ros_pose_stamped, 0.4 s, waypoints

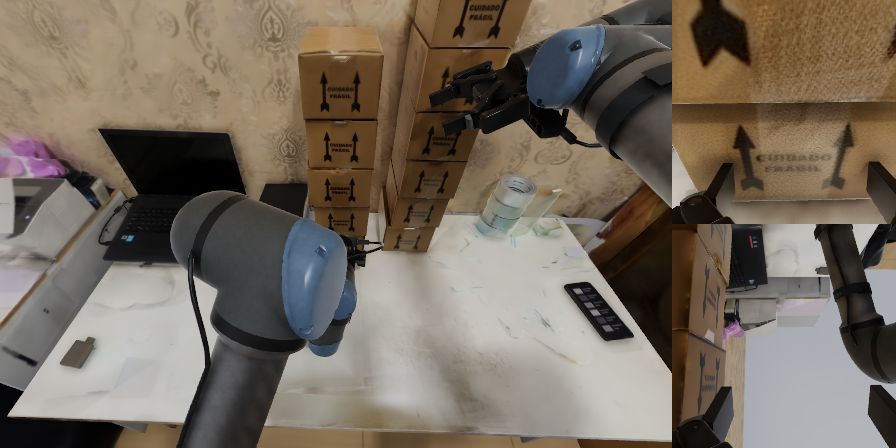R 461 -159 535, -2 90 -44, -100 -3 0, 88. L 589 -14 43, 87 1 -50, 1 -100 0, 87. Camera 22 -21 745, 69 2 -72, 4 -100 0
right_pose: {position: {x: 0.4609, y: -0.1586, z: 0.5348}, orientation: {x: -0.607, y: 0.591, z: 0.380, w: 0.370}}
right_gripper: {position: 0.0876}
left_pose: {position: {x: 0.5887, y: -0.0141, z: 0.0426}, orientation: {x: -0.865, y: -0.002, z: -0.501, w: 0.003}}
left_gripper: {position: 0.0872}

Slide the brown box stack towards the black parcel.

right_pose: {position: {x: 0.4609, y: -0.1586, z: 0.5350}, orientation: {x: -0.607, y: 0.591, z: 0.380, w: 0.371}}
left_pose: {position: {x: 0.5973, y: -0.0141, z: 0.0412}, orientation: {x: -0.866, y: -0.001, z: -0.501, w: 0.003}}
left_gripper: {position: 0.0871}
